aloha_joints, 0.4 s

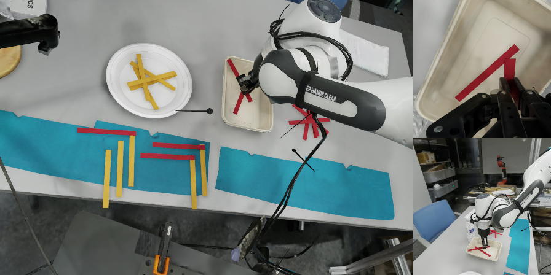R joints -43 60 49 -102 -62 135 -5, 638 26 80, 4 2 -100, -67 75 -1, 11. Camera 53 246 865, 45 -17 -88, 27 -91 31
[-0.755, 1.054, 0.851, -1.787, -1.084, 2.348, -0.081, 0.13]

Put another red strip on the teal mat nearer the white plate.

[-0.783, 0.953, 0.917, -1.989, -1.099, 2.335, -0.164, 0.00]
